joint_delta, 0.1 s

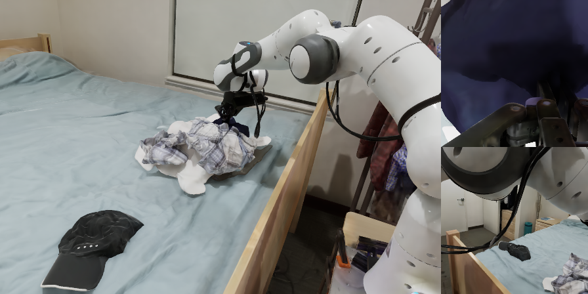R joints -36 60 -10 -65 13 141 -13, 619 -568 119, 23 -20 -95, 57 82 -3, 10. Camera 222 560 601, 30 -84 -45, -92 -38 9

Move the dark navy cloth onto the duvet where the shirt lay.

R485436494457498475476490
